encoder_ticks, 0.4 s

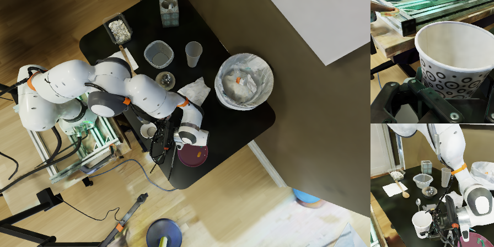R joints -21 61 -26 -88 13 76 -18, 266 -274 90, -71 59 -38, 64 77 1, 75. Camera 383 -440 1104, 8 10 -99, 86 -52 2
1807,2745,1747,1045,2199,2916,1848,75

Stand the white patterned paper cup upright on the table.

1787,2807,1758,1106,2216,2925,1857,74
